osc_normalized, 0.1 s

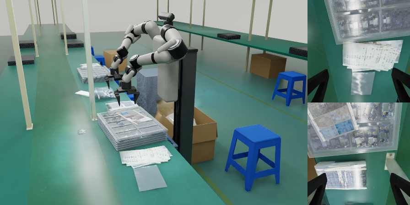R 340 -187 280, -2 -1 -100, 100 -1 -2, 89. L 348 177 285, -1 0 -100, -100 0 1, 89. Base. Camera 704 1686 853, -31 -89 -34, -95 32 0

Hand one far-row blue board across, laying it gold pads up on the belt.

[0.000, 0.000, 0.000, 0.000, 0.000, 0.000, -0.98, 0.000, 0.000, 0.000, 0.000, 0.000, 0.000, -0.97, 0.028, 0.003, 0.000]
